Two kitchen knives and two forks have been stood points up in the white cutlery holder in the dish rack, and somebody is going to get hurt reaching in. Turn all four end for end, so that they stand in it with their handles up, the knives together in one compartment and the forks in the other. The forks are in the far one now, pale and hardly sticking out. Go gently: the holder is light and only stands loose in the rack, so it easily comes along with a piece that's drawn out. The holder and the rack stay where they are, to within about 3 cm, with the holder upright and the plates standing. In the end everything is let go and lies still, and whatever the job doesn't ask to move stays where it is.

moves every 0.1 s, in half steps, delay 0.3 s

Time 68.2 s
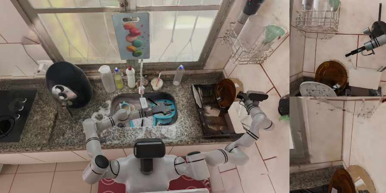C558 R666713401516546587599494485005e624708300 L550726376597500525525491404040e425715330

R469448516502494500496 L504500500492496497500
R443466510504490502496 L504498498490496497500
R451478506504492502496 L502500498494498498500
R450496500504492502496 L502498500496498498500
R438508495504490504496 L502500500494496498500
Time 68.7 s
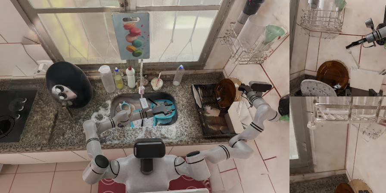C558 R661700405514547587599493488005e624698305 L551726376596500528528485405040e425717329

R426514494506486504496 L504498500492496497500
R452512496504492504496
R452510496504492504496 L502498500496498500500
R440508495506490504496 L502498498494498498500
R426512494506488504496 L502498498494496498500
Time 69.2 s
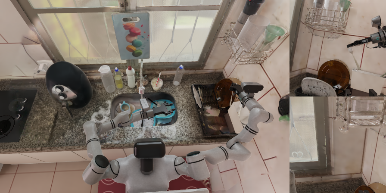C558 R645699405505544590600497497005e623704304 L551726376595500530530480407040e426718328

R452510494504492504496 L502502500494496498500
R452506494504492504496 L502500498
R440506493504492504496 L502500500494498500500
R424508494506488504496 L502498500494496500500
R450506494504492504496
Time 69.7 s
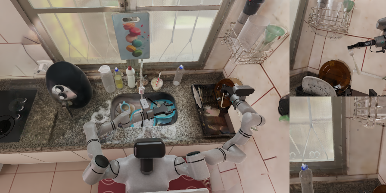C558 R631701404496540591600500504005e621712303 L552726376595500533532476408040e426720327

R450508494502492504496 L502500500496498498500
R440504493504490504496 L502500500494498498500
R426508492506488504496 L504500500492496497500
R450506494504492504496 L502498500494498498500
R450506494504492504496 L502500498494498498500
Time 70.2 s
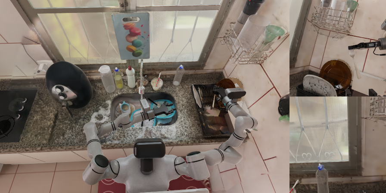C558 R616703403487537592599504512005e619718302 L552725376594501534533472410040e426721327

R440504493506492504496 L502500500494496498500
R426508492506490504496 L504500500494496498500
R450506496504492504496
R452504496504492504496 L502498500496498500500
R438502495506490504496 L502498500494496498500
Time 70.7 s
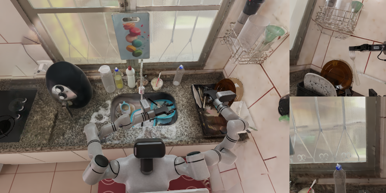C558 R600704401478533592598507521005e615724302 L553725377593501537535468412040e427723326

R424504492506488504496 L502498498492496497500
R448500496504492504496
R456500497504494504496
R456500497504494504496 L502500502496498498500
R454502496504492504496 L502500502494498498500
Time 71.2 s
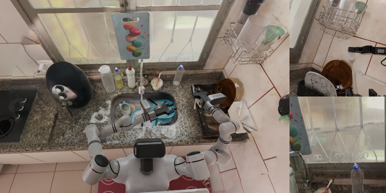C558 R585706399470529591595509529005e610730303 L553725377592502539537464414040e428725325

R464498499504494502496
R470498498 L500500500496498500500
R476498498504496502496 L500498500
R482498501
R488498501 L502500500
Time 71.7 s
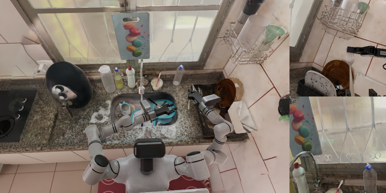C558 R575707398464526590593511534005e607734304 L553725377592502540537461416040e428725325

R488498499
R486498499502498500496 L500500500498498500500
R484498499 L500500500
R486498499502496502496
R492498499
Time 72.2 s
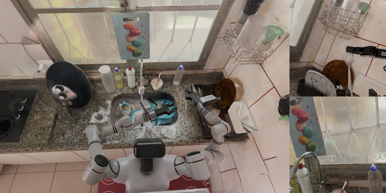C558 R571707398463525589593512536005e605735304 L553725377591502540538460416040e429726325

hold
hold
hold
hold
hold
